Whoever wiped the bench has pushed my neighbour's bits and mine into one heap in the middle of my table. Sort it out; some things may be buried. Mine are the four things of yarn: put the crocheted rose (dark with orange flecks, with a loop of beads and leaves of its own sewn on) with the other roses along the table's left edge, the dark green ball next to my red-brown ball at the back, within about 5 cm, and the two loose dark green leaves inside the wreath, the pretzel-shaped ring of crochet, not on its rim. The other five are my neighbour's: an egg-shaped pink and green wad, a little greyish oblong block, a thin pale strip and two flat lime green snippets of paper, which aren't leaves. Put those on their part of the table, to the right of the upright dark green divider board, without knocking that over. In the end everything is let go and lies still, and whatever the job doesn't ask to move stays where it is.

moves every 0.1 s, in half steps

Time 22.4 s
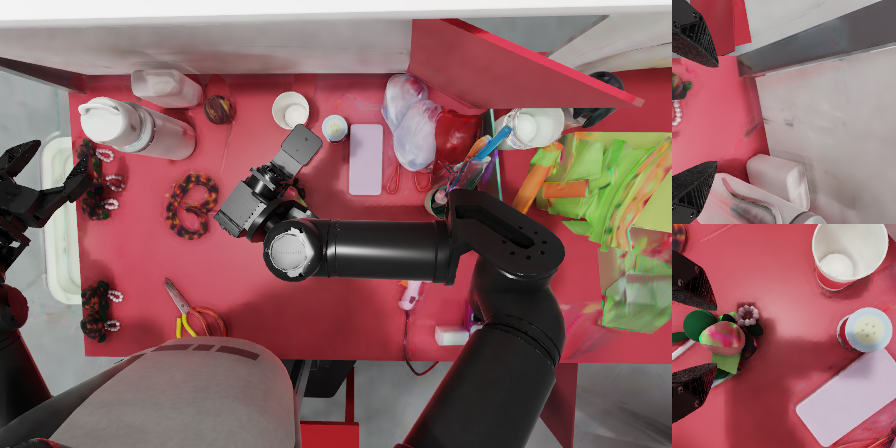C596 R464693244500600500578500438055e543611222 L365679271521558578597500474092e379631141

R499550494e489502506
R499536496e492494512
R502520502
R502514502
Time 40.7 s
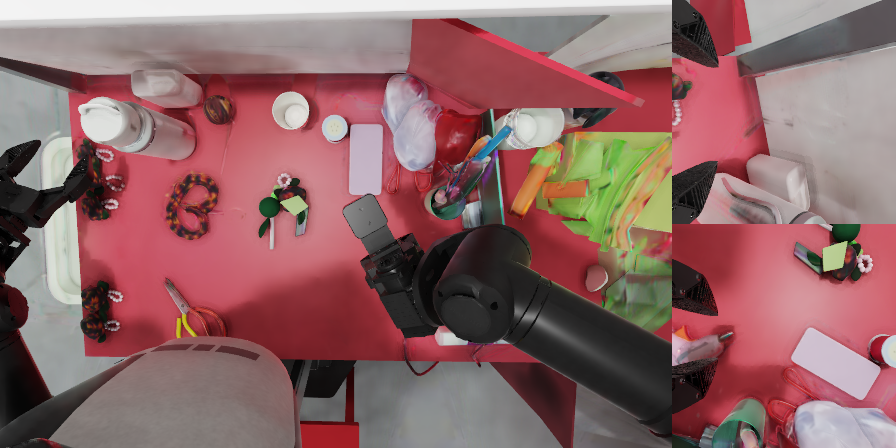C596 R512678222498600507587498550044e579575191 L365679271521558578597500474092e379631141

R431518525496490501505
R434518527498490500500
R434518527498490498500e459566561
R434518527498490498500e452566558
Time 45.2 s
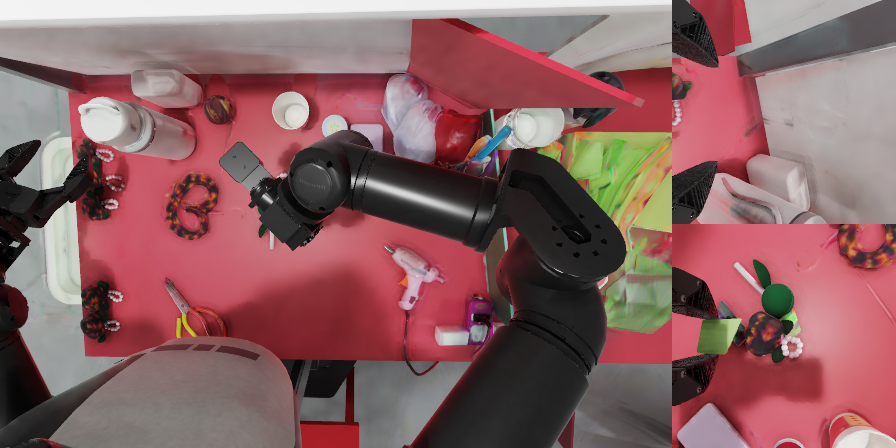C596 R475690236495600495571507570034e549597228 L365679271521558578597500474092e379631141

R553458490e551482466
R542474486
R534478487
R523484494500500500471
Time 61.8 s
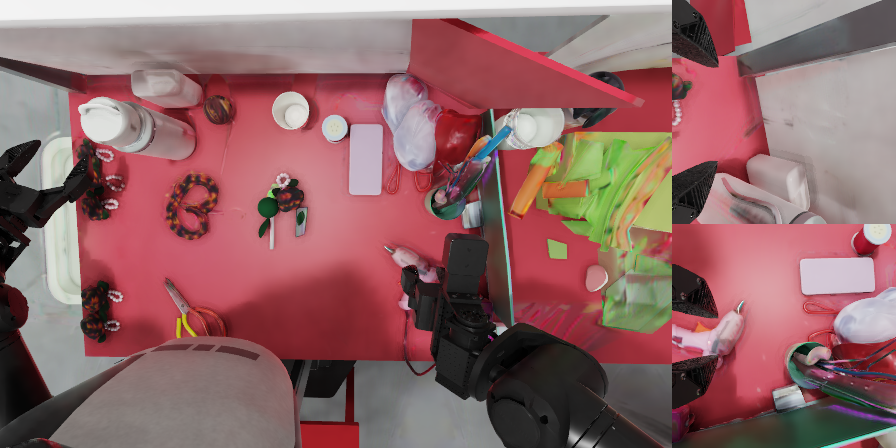C596 R531675212500598519600501493038e579548164 L365679271521558578597500474092e379631141

R430518527496504501495
R432518527496504501500
R432518527496506503500
R432520527496506503500
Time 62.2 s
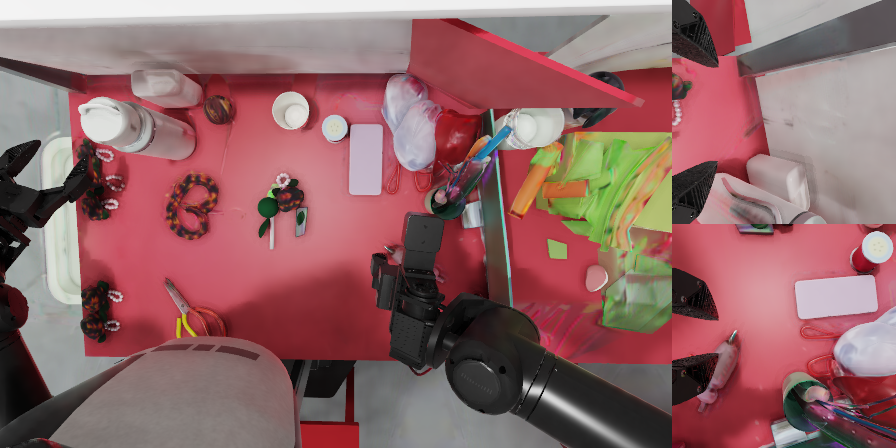C596 R518679217500599515599501489034e582564176 L365679271521558578597500474092e379631141

R433520525496506501500
R434518527496506501500
R430518527494506503500
R434518527494504503500
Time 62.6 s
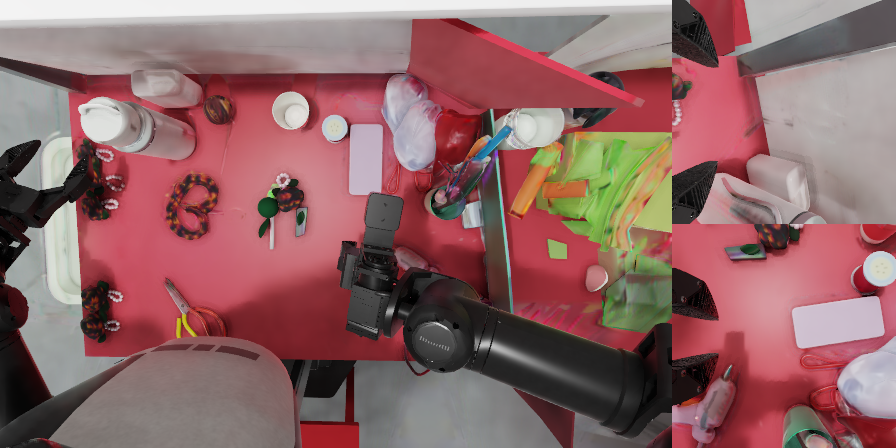C596 R503683221500600510599502484034e578583190 L365679271521558578597500474092e379631141

R436520526496506501495
R434520529496506501495e459580542
R431518525494506501500e456576539
R433520523494506501500
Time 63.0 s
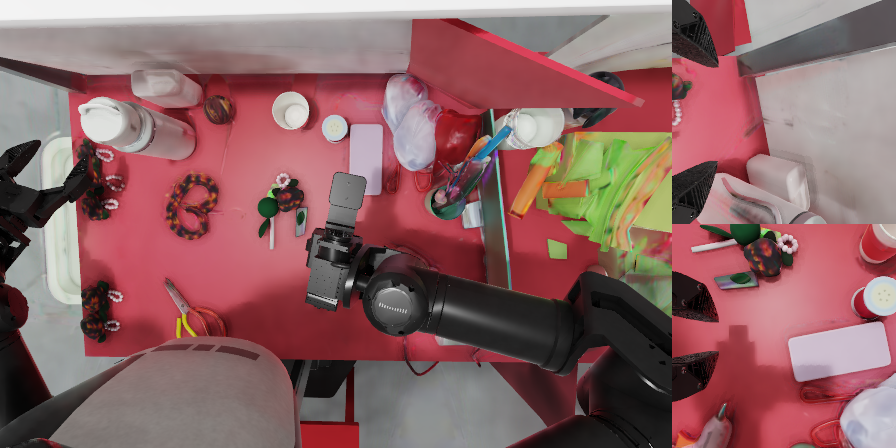C596 R490688226500600506598501480029e570597199 L365679271521558578597500474092e379631141

R435520522496506501500
R441518523496506501500
R461510518
R470508516498504500500
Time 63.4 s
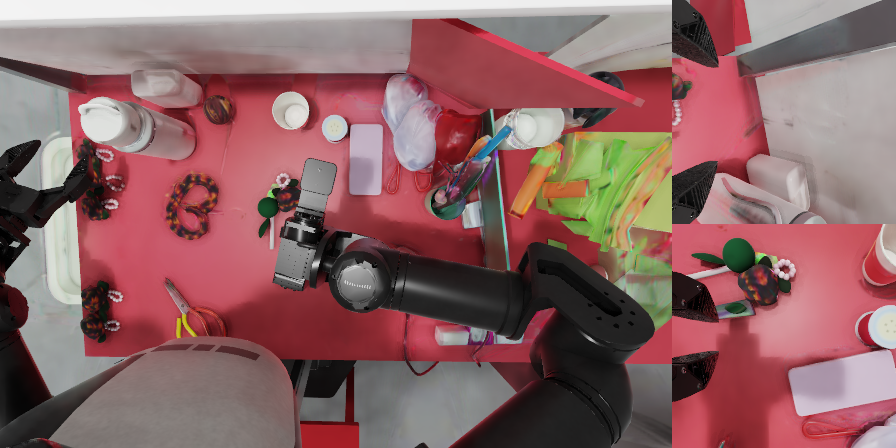C596 R480691229500600503597501477029e562606205 L365679271521558578597500474092e379631141

R472508515
R470506514498504500500e475508531
R478504512e479500530
R481504510
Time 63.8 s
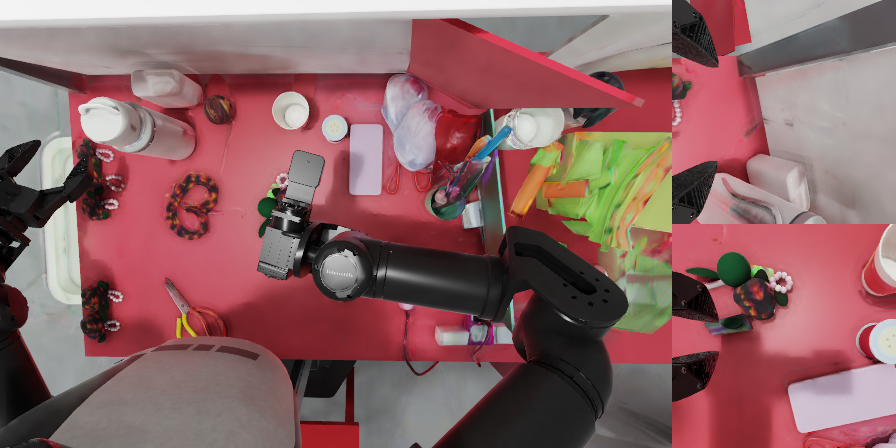C596 R475692231500600501597501475029e557608209 L365679271521558578597500474092e379631141

R485504507498502500500
R489504506
R492504510
R489502508e490490524
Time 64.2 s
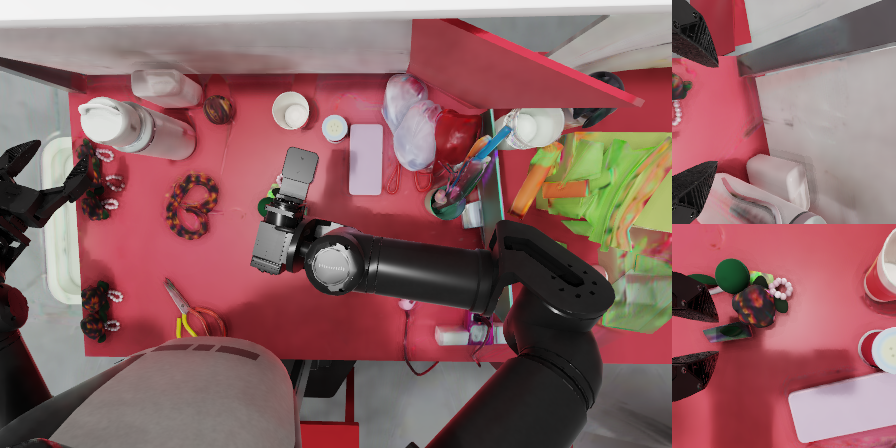C596 R472693232499600500597501474029e555609212 L365679271521558578597500474092e379631141

R491500506e489486529
R493500507500500498500
R495500505
R499500504
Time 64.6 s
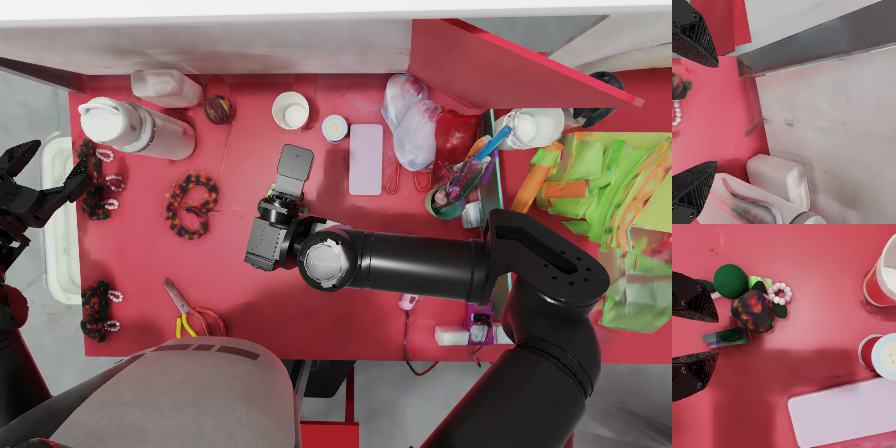C596 R471694233500600500596500474029e554608215 L365679271521558578597500474092e379631141

hold
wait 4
R502506498505498515493
R503512495508494529493
R513526492504496520493
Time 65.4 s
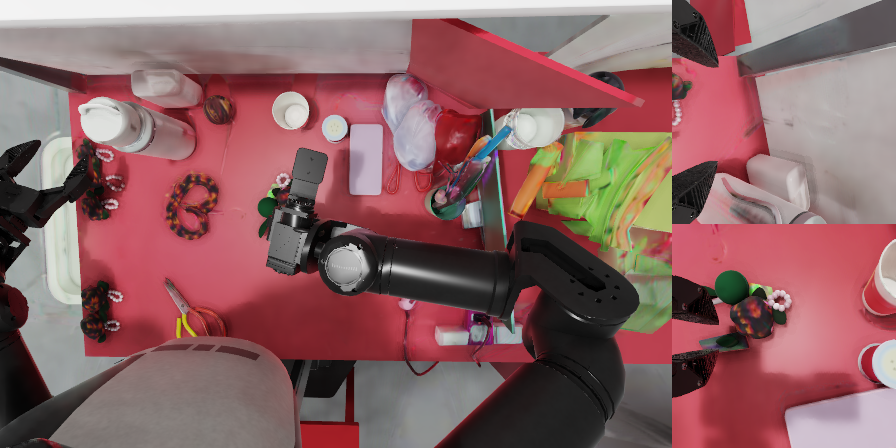C596 R471695233488599503596513476023e559605211 L365679271521558578597500474092e379631141

R507534495502498510500
R499534494501498506500
R501528496
R499518496500498502500
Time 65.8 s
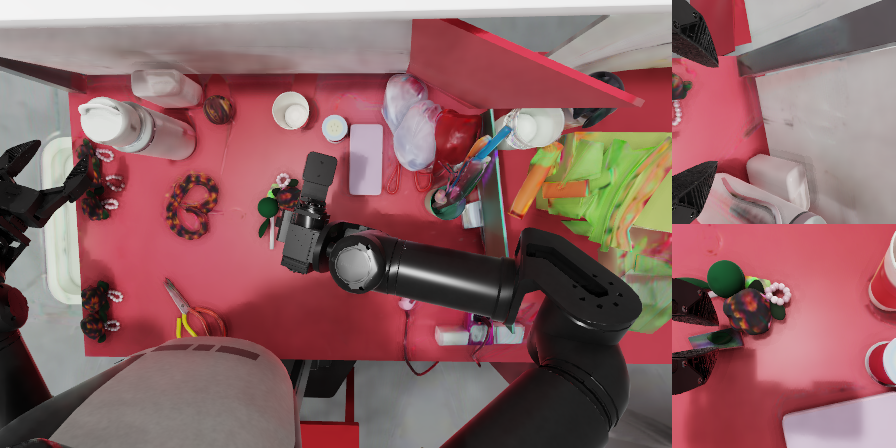C596 R471701233484599504596517477021e560605209 L365679271521558578597500474092e379631141

R497514496
R499514496
R499514496
R497512496
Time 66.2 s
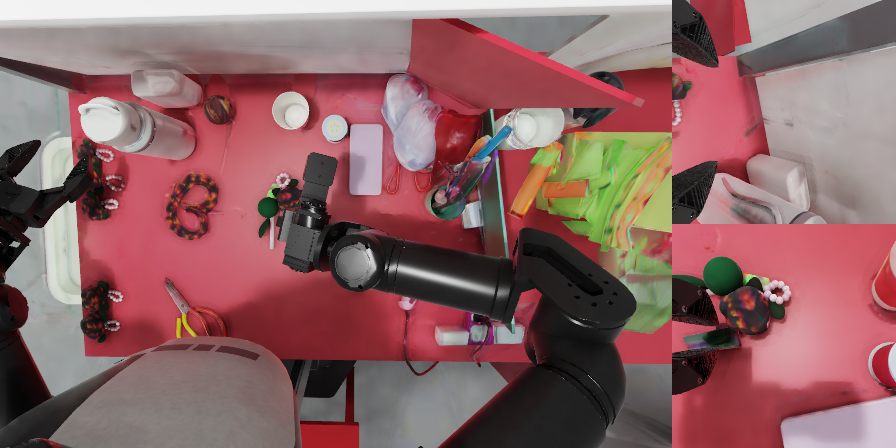C596 R471703233483598504596517477021e559606209 L365679271521558578597500474092e379631141

R497510496
R497510496
R497510496
R499506496
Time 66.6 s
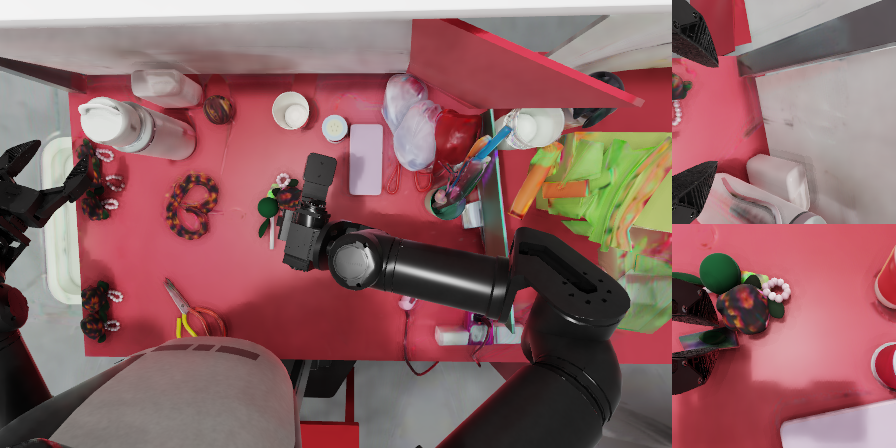C596 R470705233483599504596517477021e558607209 L365679271521558578597500474092e379631141

R499502496
hold
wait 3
R500500500500500500478
R500500500500500500478
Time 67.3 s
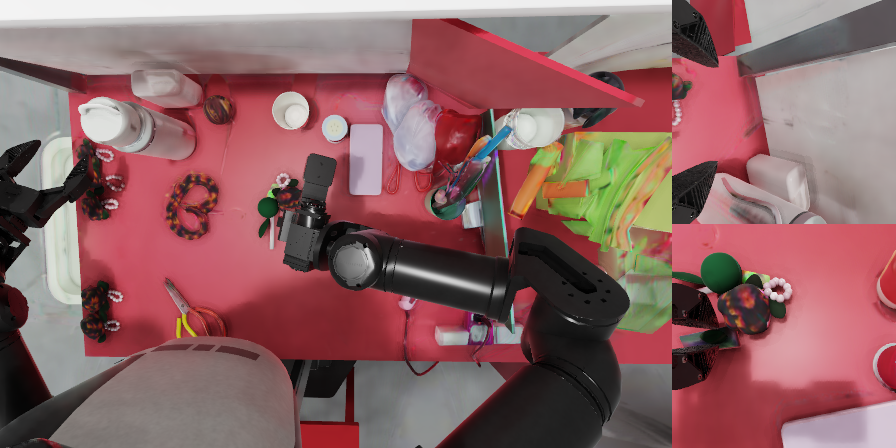C596 R470705232483598504596517477015e559607209 L365679271521558578597500474092e379631141

R500500500500500500485
R500500500500500500485
R500500500500500500485
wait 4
R499488496
R499476492
R483446497
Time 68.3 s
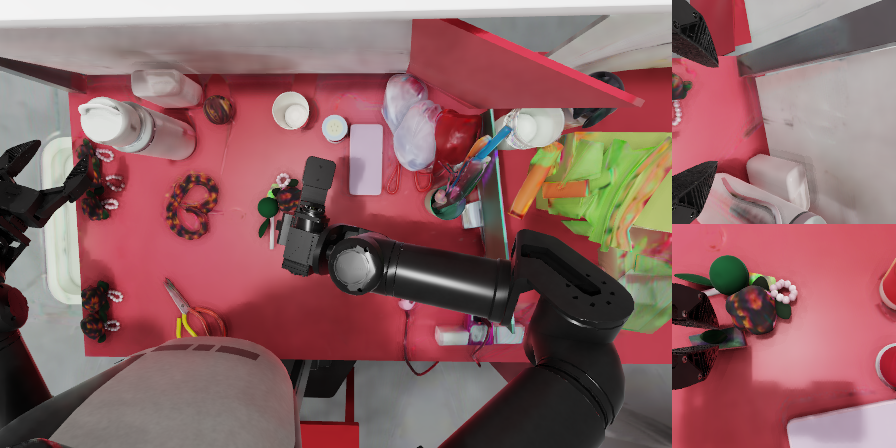C596 R470702231484599504596517477015e559607209 L365679271521558578597500474092e379631141

R468422504
R441434511
R429462509
R431478503e451536521
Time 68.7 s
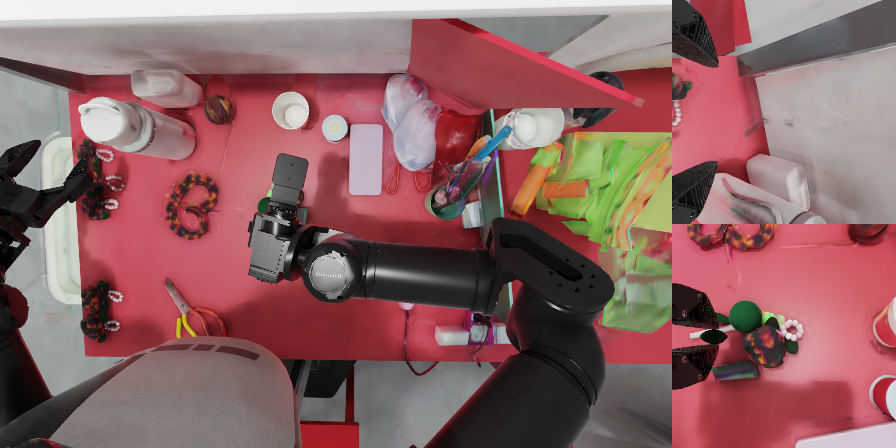C596 R459691231484599504596517478015e554609213 L365679271521558578597500474092e379631141

R456486504e468522512
R464490505
R469490506
R466488504
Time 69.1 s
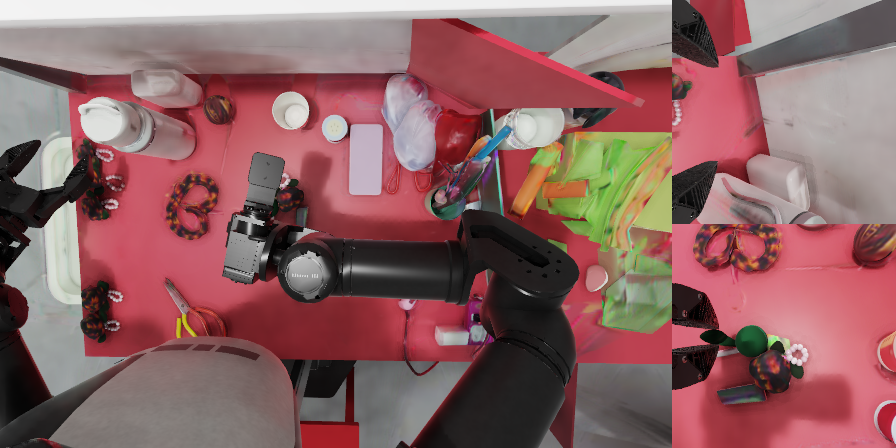C596 R452689231483599504596517478015e548613216 L365679271521558578597500474092e379631141

R474490505
R479492506
R483494507e486492523
R487494507e488488525
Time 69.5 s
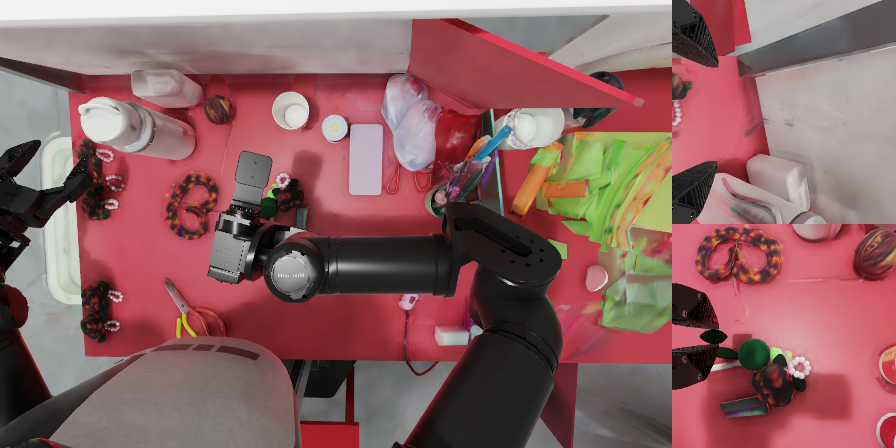C596 R448688232483598504596517477015e544613218 L365679271521558578597500474092e379631141

R491496504
R488496502
R488496502
R490496502
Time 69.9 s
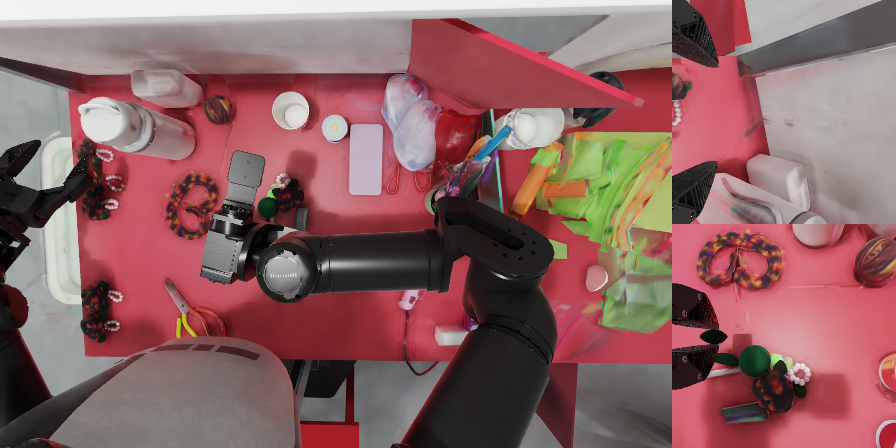C596 R446687232483598504596517478015e542613221 L365679271521558578597500474092e379631141

R494498501e492484522
R496500503e495484519
R499498504
hold
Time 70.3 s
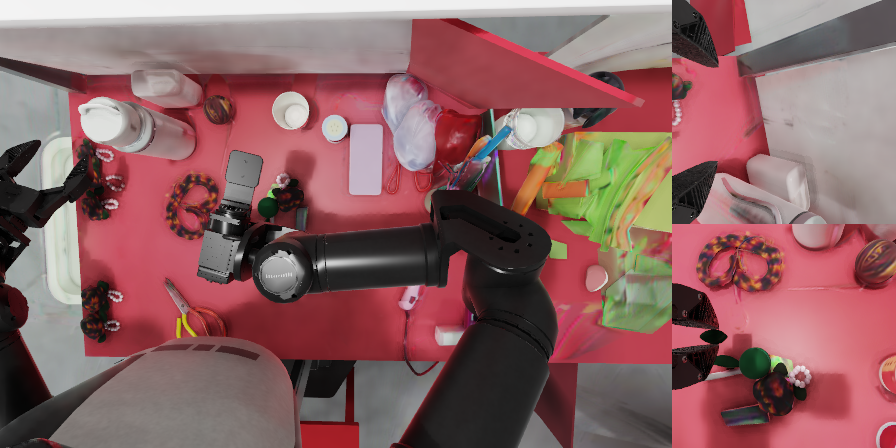C596 R445687232483598504596517477015e541611223 L365679271521558578597500474092e379631141

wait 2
R482504499504486499490
R463506497507470497490
R451506497509462496490
R451508501511462496490
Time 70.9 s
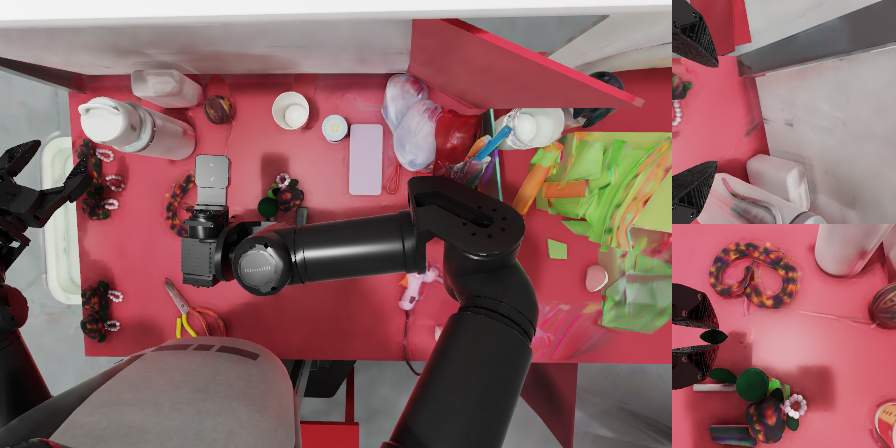C596 R439688231484599505599516495015e535611227 L365679271521558578597500474092e379631141

R453510501512464498490
R453508499510464498490
R455508498509464496490e442476539
R453508501509462496490e438474538
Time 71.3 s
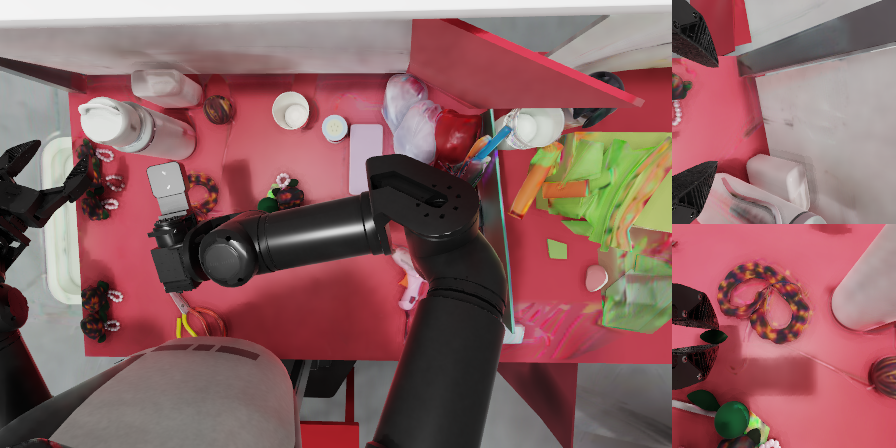C596 R428690230484598508596514526015e522608235 L365679271521558578597500474092e379631141

R455508500511462496490
R453508501511464496490
R453508499511462496490
R451508501511462496490
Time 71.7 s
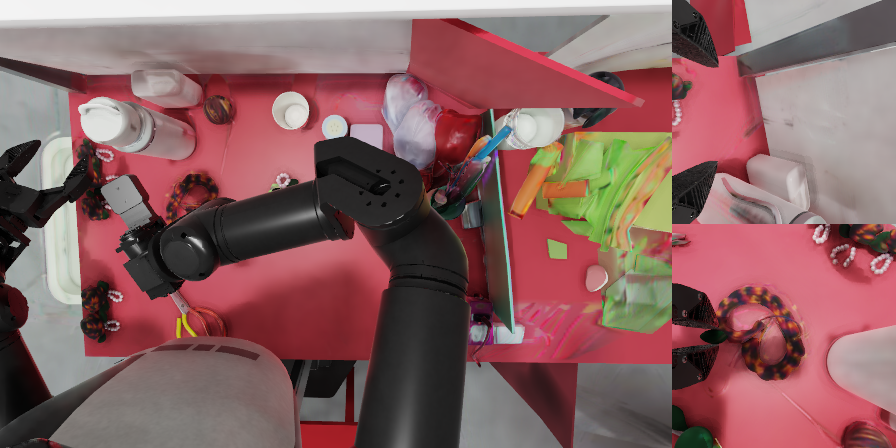C596 R419692229484598510587509549015e511604239 L365679271521558578597500474092e379631141

R458512502509464496490
R460516501510464498490e449502497
R471540509508478499490e464526482
R472560505
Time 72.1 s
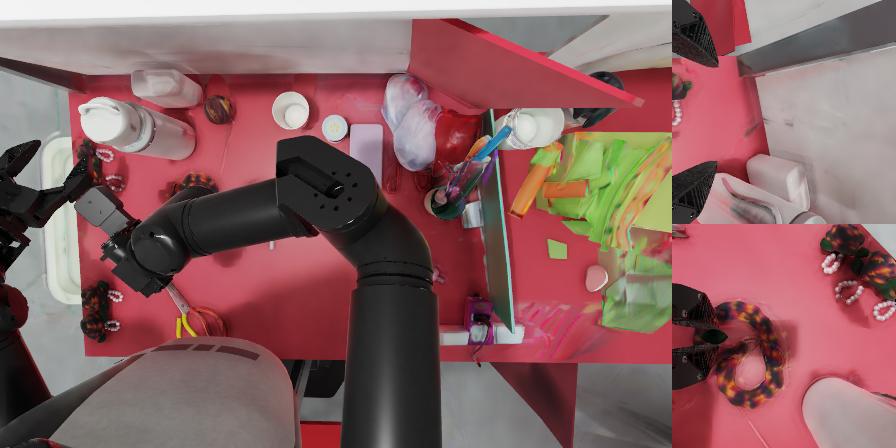C596 R411696230483598513573504568015e500604239 L365679271521558578597500474092e379631141

R483566505
R490548502
R496532501e493532475
R496514499498500500514e499524482
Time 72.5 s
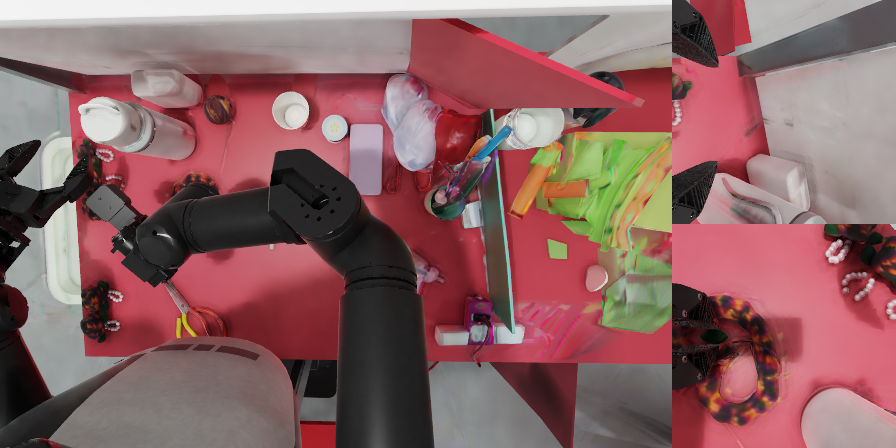C596 R409707231483598513573503569015e497610235 L365679271521558578597500474092e379631141

R497504496498502500509
R498500502500502500507
hold
hold
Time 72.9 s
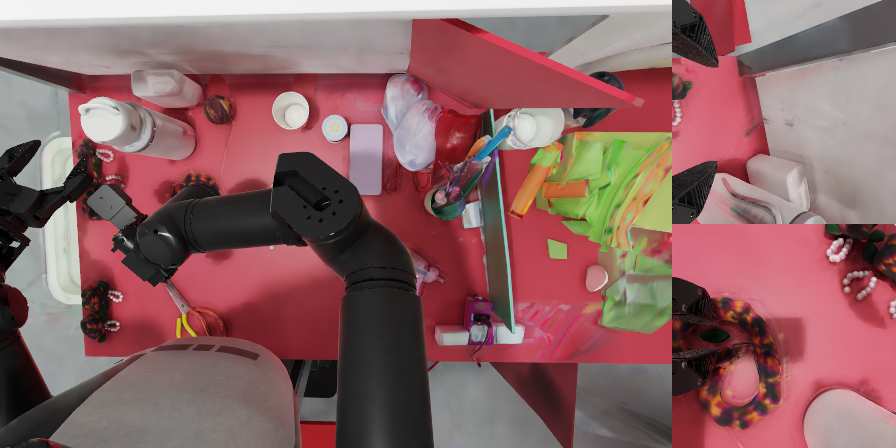C596 R409707231483598513573504568022e497610235 L365679271521558578597500474092e379631141

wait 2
R512462498500496500500
R526424495500490498500
R536426506499476496507
R541448515501466494507e525468524
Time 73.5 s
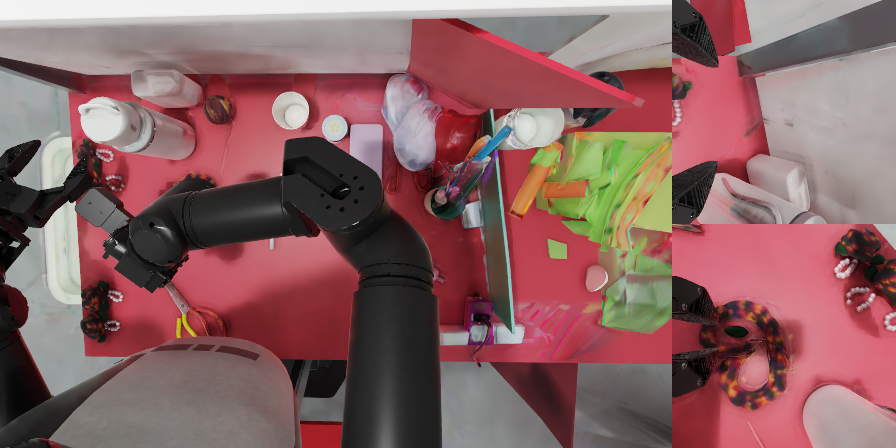C596 R415696230485598510564502576026e501605239 L365679271521558578597500474092e379631141

R551466523500464492510e524472518
R550470519499464494507
R553476521501462494509
R559482520500462492506
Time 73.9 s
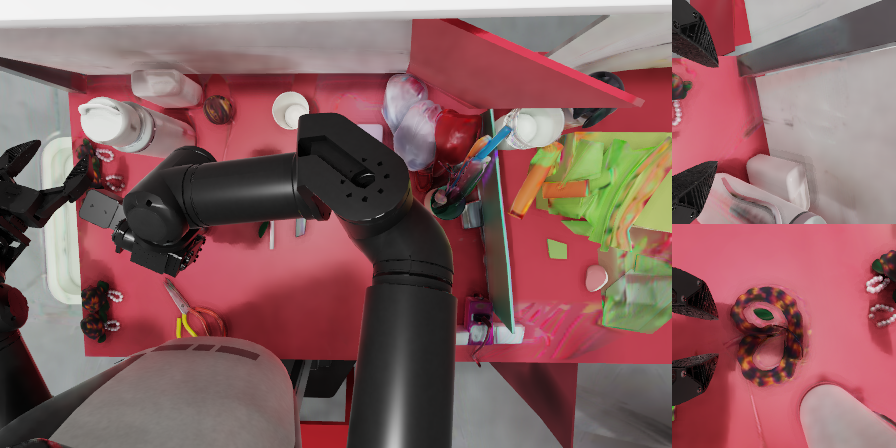C596 R425690233487599505541501591036e506599243 L365679271521558578597500474092e379631141

R564492516500462490509
R564498516500462490507e520486507
R566500514500462492509e523490504
R559498509499464492507
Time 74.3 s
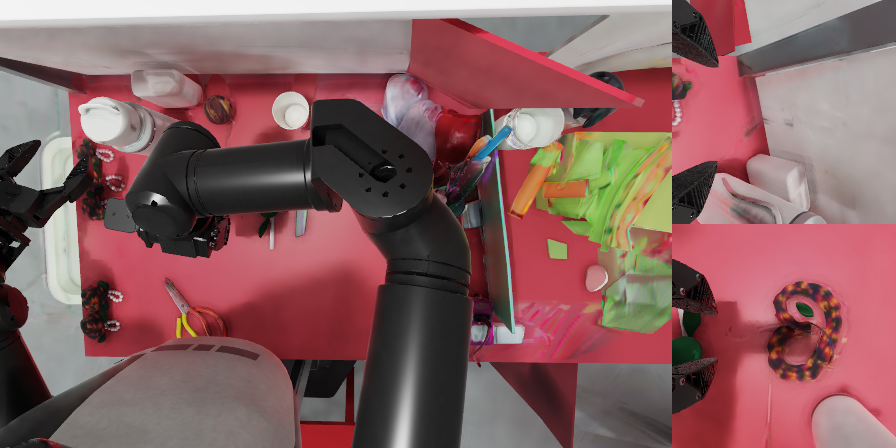C596 R438690235493600502514499599045e509594245 L365679271521558578597500474092e379631141

R538496507499478494500
R532498508499482496507
R540500507499478494505
R542498506501478494500e511460514
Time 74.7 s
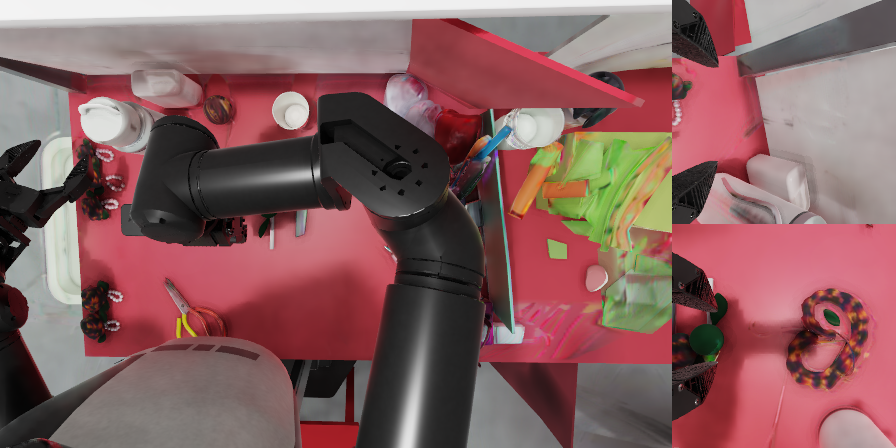C596 R444690237496600500501500600052e511591246 L365679271521558578597500474092e379631141

R527498503499486496500e505458513
R528500507501488496505
R524500508501488496505
R523500502499488496500
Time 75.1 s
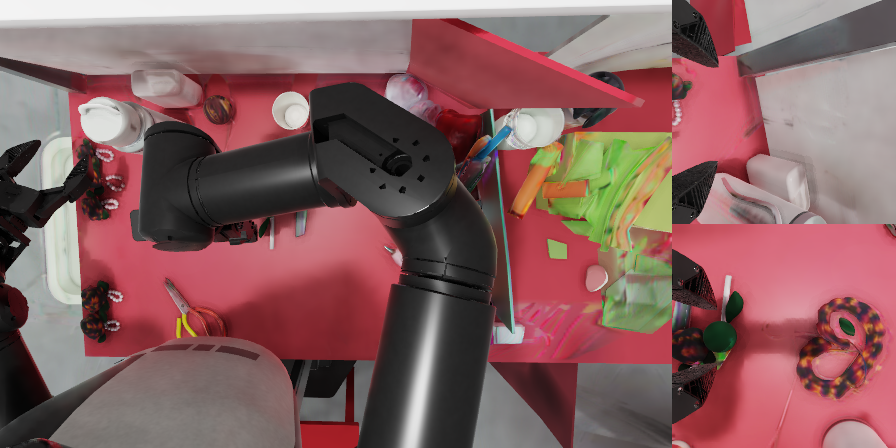C596 R449690237498600500490500600056e512585248 L365679271521558578597500474092e379631141

R519500505500490498500
R519500503500492498500e503474506
R514500501500494498500e499474506
R517500503501494496500
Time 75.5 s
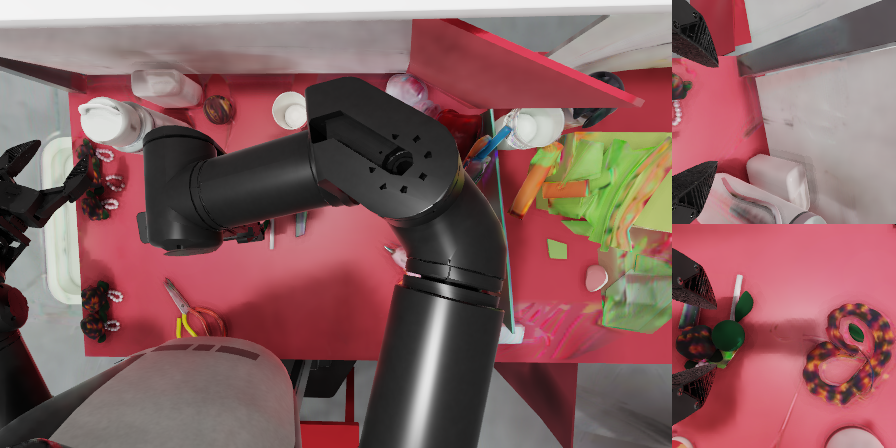C596 R452690238499600500485500599057e513581249 L365679271521558578597500474092e379631141

R515500503502492498500
R512500500500494498500
R508500500
R504500501
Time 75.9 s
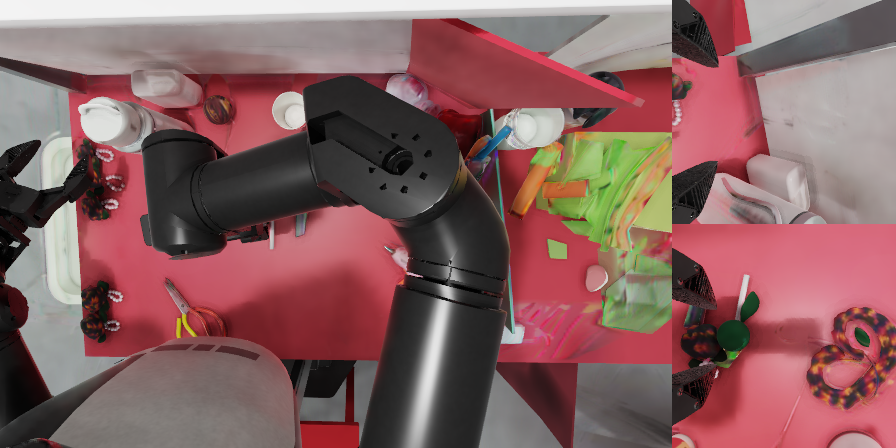C596 R453690238500600500482500598057e513580249 L365679271521558578597500474092e379631141

hold
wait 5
R500530498500494500500
R499560496500488500500
R504572489498488498500
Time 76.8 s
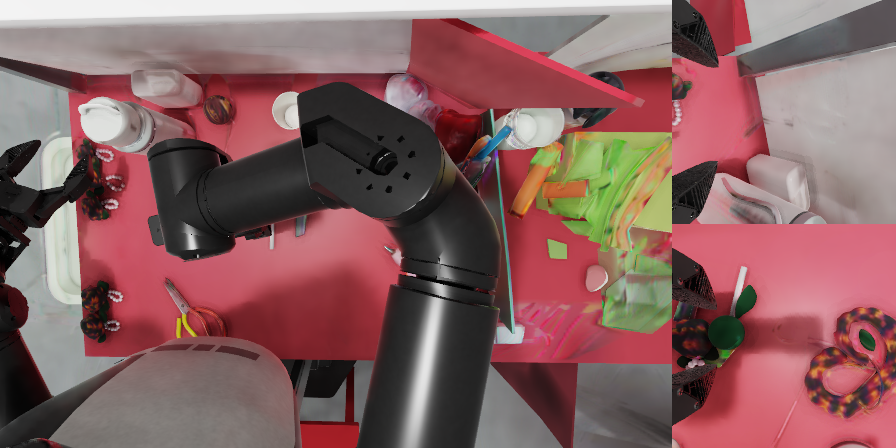C596 R453695239499600500478500598057e512582249 L365679271521558578597500474092e379631141

R504560491500494498500
R503550495e499546486
R499534494e506540487
R500520490
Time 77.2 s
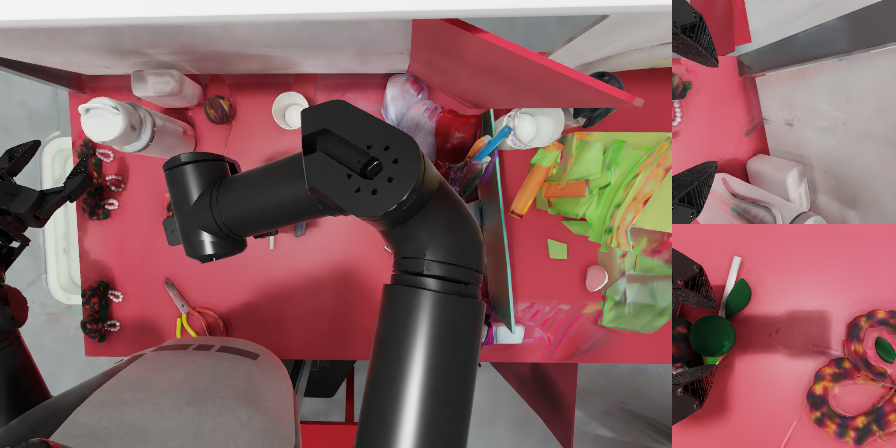C596 R454706238500600500475500597057e511589247 L365679271521558578597500474092e379631141

R498506498498500500460
R498502500498500500460
R500500500500500500460
R498500500500500500463
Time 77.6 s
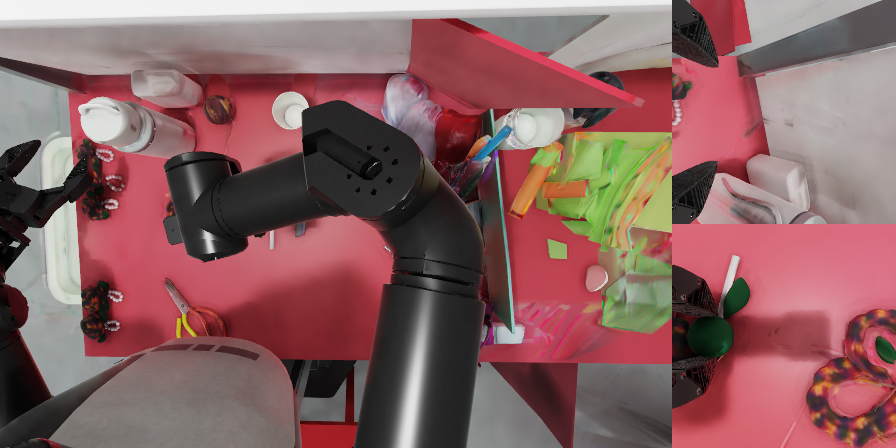C596 R454706238500600500475501597037e511590246 L365679271521558578597500474092e379631141

R500500498500500500463
R500500498500500500463
R500486498
R500472498
